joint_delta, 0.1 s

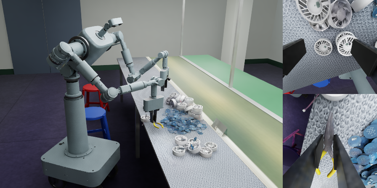R joints -2 97 -150 63 -148 92 -88, 502 -60 47, -1 -1 -100, 61 79 -1, 19. L joints -155 -88 101 -112 -6 131 -15, 448 421 135, -1 2 -100, 2 -100 -2, 88. Camera 999 -1675 866, -32 88 -34, 94 34 0

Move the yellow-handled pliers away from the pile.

R501498502505501502504487
